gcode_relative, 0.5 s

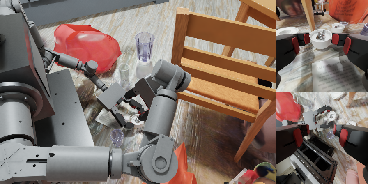R 434 -90 341, -14 52 -84, 23 -81 -53, 106. L 479 -9 54, 42 -80 -43, -90 -44 -5, 62. Camera 190 -667 1179, 27 60 -76, 91 -41 0

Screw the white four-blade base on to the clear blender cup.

T2 G91 G1 X-4.9 Y-1.6 Z100.2 A-7.4 B-3.2 C-5.8 S50.9
